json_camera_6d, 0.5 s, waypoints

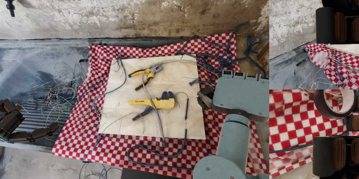R 268 25 446, 23 50 83, -75 63 -17, 44, tips -72 -72 109, -84 -132 118, -56 -133 113, -14 -82 61, 5 -92 53. L -352 67 476, 18 -70 69, 98 7 -18, 147, tips -81 47 121, -118 210 87, -92 222 82, -12 82 61, 8 92 52. Camera 604, -16 -41 -90
{"right": {"position": [0.268, 0.025, 0.446], "rotation": [0.616, 0.588, -0.523, -0.753, 0.634, -0.174], "gripper": 0.044, "thumb": [-0.072, -0.072, 0.109], "index": [-0.084, -0.132, 0.118], "middle": [-0.056, -0.133, 0.113], "ring": [-0.014, -0.082, 0.061], "little": [0.005, -0.092, 0.053]}, "left": {"position": [-0.352, 0.067, 0.476], "rotation": [-0.077, -0.706, -0.704, 0.981, 0.073, -0.181], "gripper": 0.147, "thumb": [-0.081, 0.047, 0.121], "index": [-0.118, 0.210, 0.087], "middle": [-0.092, 0.222, 0.082], "ring": [-0.012, 0.082, 0.061], "little": [0.008, 0.092, 0.052]}}

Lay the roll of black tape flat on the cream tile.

{"right": {"position": [0.149, -0.032, 0.478], "rotation": [0.875, 0.342, -0.341, -0.464, 0.793, -0.394], "gripper": 0.027, "thumb": [-0.072, -0.072, 0.109], "index": [-0.084, -0.133, 0.118], "middle": [-0.056, -0.134, 0.113], "ring": [-0.014, -0.082, 0.062], "little": [0.005, -0.092, 0.053]}, "left": {"position": [-0.352, 0.068, 0.476], "rotation": [-0.077, -0.706, -0.704, 0.981, 0.073, -0.181], "gripper": 0.147, "thumb": [-0.081, 0.047, 0.121], "index": [-0.118, 0.210, 0.087], "middle": [-0.092, 0.222, 0.082], "ring": [-0.012, 0.082, 0.061], "little": [0.008, 0.092, 0.053]}}
